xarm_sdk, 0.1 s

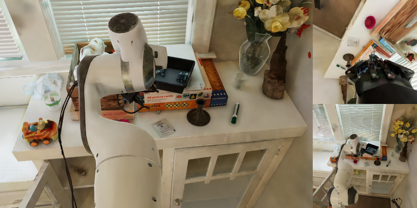R 736 -198 578, 34 -23 -91, 86 46 21, 13. Camera 84 -11 1170, 67 -23 -71, -33 -94 0
arm.set_servo_cartesian([735.7, -198.5, 578.1, 167.0, 21.0, 113.1])
arm.set_gripper_position(128)

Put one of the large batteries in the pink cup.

arm.set_servo_cartesian([707.5, -164.0, 549.3, 164.8, 10.4, 101.0])
arm.set_gripper_position(0)
